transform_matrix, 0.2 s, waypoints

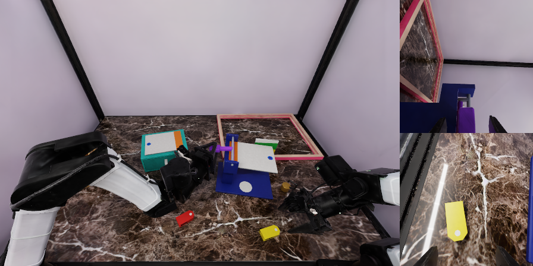R 132 -250 60, -4 72 -69, 99 10 6, 58. L 320 -43 158, 83 -56 4, 2 10 99, 42. Camera -89 1 581, 76 1 -65, 0 -100 -1
right matrix: -0.113 0.993 -0.036 0.132 0.684 0.104 0.722 -0.250 0.720 0.057 -0.691 0.060; gripper: 0.058
left matrix: 0.563 0.018 0.826 0.320 0.821 0.099 -0.562 -0.043 -0.092 0.995 0.041 0.158; gripper: 0.042

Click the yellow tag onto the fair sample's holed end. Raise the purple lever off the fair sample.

right matrix: -0.151 0.981 -0.122 0.125 0.733 0.194 0.652 -0.241 0.664 0.009 -0.748 0.059
left matrix: 0.562 0.018 0.827 0.320 0.822 0.099 -0.561 -0.043 -0.092 0.995 0.041 0.158
